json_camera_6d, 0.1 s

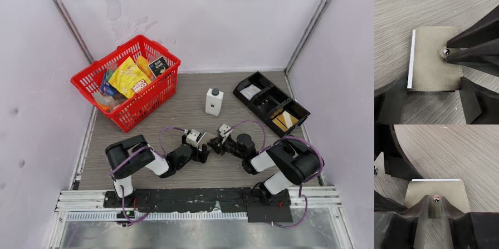R 114 84 983, -78 -35 52, 59 -69 42, 19. L 70 112 1001, 62 -45 65, 78 35 -51, 75. Camera 952, -3 -50 -86
{"right": {"position": [0.114, 0.084, 0.983], "rotation": [-0.212, -0.633, -0.745, 0.586, -0.693, 0.421], "gripper": 0.019}, "left": {"position": [0.070, 0.112, 1.001], "rotation": [-0.007, -0.826, -0.564, 0.785, 0.345, -0.515], "gripper": 0.075}}

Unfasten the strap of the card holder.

{"right": {"position": [0.115, 0.081, 0.971], "rotation": [-0.215, -0.621, -0.754, 0.572, -0.706, 0.419], "gripper": 0.008}, "left": {"position": [0.069, 0.113, 1.001], "rotation": [0.013, -0.817, -0.576, 0.802, 0.352, -0.482], "gripper": 0.064}}
